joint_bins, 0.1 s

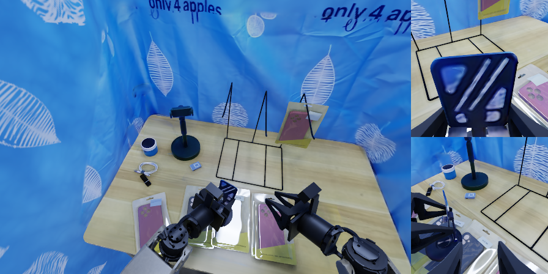R joints 31 -19 2 138 -15 -35 20, 393 -123 186, 75 57 -33, 56 -82 -12, 35. L joints -15 26 -27 -122 13 24 8, 435 0 113, 70 -65 -31, -68 -74 1, 56. Torso joints -345. Base. Camera 159 60 708, 66 0 -75, 1 -100 0

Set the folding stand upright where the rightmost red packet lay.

128 128 128 128 128 128 128 101 134 128 124 131 128 128 135 44 128 128 128 128
